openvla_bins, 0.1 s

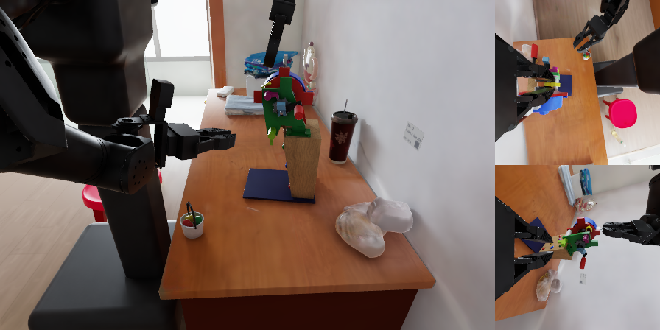R -45 -65 702, 80 -11 59, 57 41 -71, 21. L 58 -272 772, -23 85 47, 11 -46 88, 20. Camera 552, -1 -86 -51

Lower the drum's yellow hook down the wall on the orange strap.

128 128 128 128 128 128 56 128 128 127 129 129 128 53
